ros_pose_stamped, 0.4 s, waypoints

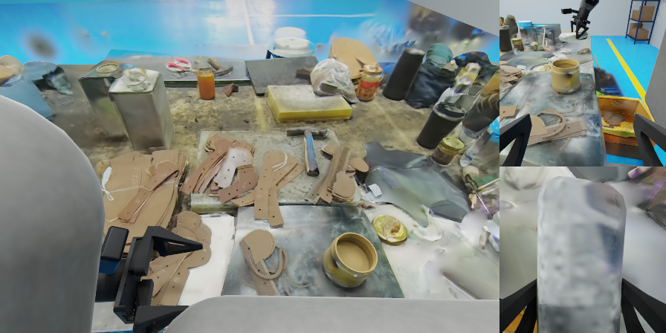R 313 -538 93, 35 19 -92, 47 -88 -1, 67. L 210 143 166, 10 -99 -8, -100 -10 0, 89. Base. Camera 66 60 542, 71 0 -71, 1 -100 1
right_pose: {position: {x: 0.3128, y: -0.5379, z: 0.0927}, orientation: {x: -0.950, y: -0.237, z: -0.196, w: 0.053}}
right_gripper: {position: 0.0667}
left_pose: {position: {x: 0.2100, y: 0.1428, z: 0.1657}, orientation: {x: 0.545, y: -0.492, z: 0.502, w: 0.457}}
left_gripper: {position: 0.0887}
base: {forward: 0.0000, left: 0.0000, turn_left: 0.000}

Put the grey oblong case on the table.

right_pose: {position: {x: 0.2874, y: -0.4025, z: 0.0894}, orientation: {x: -0.935, y: -0.281, z: -0.210, w: 0.051}}
right_gripper: {position: 0.0254}
left_pose: {position: {x: 0.2100, y: 0.1426, z: 0.1655}, orientation: {x: 0.545, y: -0.492, z: 0.502, w: 0.457}}
left_gripper: {position: 0.0900}
base: {forward: 0.0000, left: 0.0000, turn_left: -0.001}
